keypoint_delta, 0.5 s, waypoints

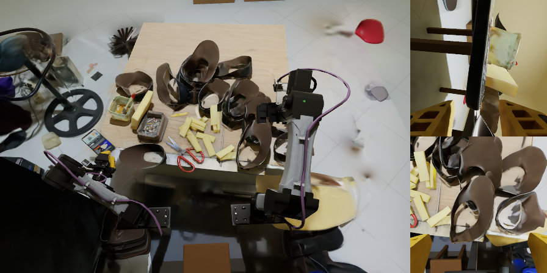R 231 665 429, -2 89 45, 100 2 2, 93. L -453 957 407, 14 14 98, -3 -99 15, 40. Camera 963, -2 88 47, 100 2 0

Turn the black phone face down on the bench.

L492497520491496501489505500
